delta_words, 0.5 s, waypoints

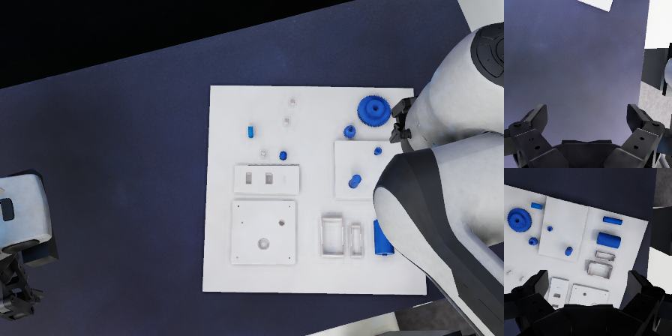R 212 739 213, 0 100 -1, 21 -1 -98, 85. L -273 686 85, 2 100 -2, 30 -3 -95, 85. Camera 990, 0 96 28, 100 0 0

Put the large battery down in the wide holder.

R right 13 down 125 near 42 cw 10
